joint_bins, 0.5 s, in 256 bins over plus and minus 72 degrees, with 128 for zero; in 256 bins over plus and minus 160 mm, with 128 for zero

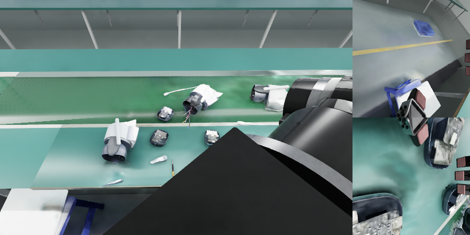R joints 61 -59 -90 -54 -6 -72 16, 194 -493 20, 28 82 -50, 90 -40 -17, 100, tips -33 88 163, 26 195 215, 19 219 189, 21 239 159. L joints 78 70 120 112 59 -75 136, 462 514 226, 74 -14 -65, -16 -99 4, 117, tips -33 -92 163, 54 -218 212, 49 -244 186, 46 -262 154. Torso joints 12. Base. Head -40 52. Camera 97 -42 908, 48 -40 -78, -64 -77 1

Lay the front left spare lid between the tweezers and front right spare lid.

124 129 129 120 130 132 128 217 128 128 128 127 127 127 127 128 128 128 128 128 128 128 128 128 128 128 128 245 128 128 128 128 128 128 128 128 128 128 128 128 128 128 128 128 128 128
